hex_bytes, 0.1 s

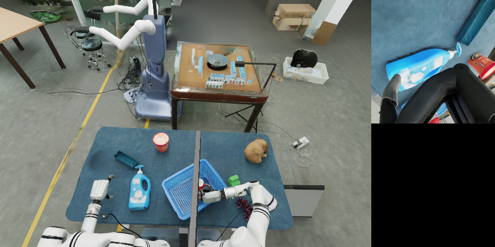R 119 1144 407, -48 53 70, -80 8 -60, 53, tips 1 86 132, -12 130 157, -15 76 85, -31 80 76, -49 80 72. L -392 1094 389, 38 82 42, 0 -45 89, 96, tips 7 64 141, 20 153 141, 24 82 98, 35 81 74, 51 81 66. Camera 1266, 2 79 62, 100 -3 0

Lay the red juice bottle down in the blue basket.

7AB7F77CC800800800EF3800800800800800800800800800800800800800800800800800800800800800000800800800800800800800800800800800800800800800
